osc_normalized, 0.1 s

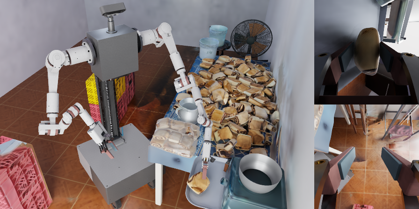R 561 -303 272, 38 32 -87, 64 -77 0, 50. L 876 79 117, 56 -59 -58, 40 -42 81, 46. Base. Head 0 52. Camera 1573 -736 1324, -67 48 -56, 58 81 0

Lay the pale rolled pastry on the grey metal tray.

[0.000, 0.000, 0.000, 0.000, 0.000, 0.000, -0.30, 0.000, 0.000, 0.000, 0.000, 0.000, 0.000, -0.13, 0.000, 0.000, 0.000, 0.000, 0.000]
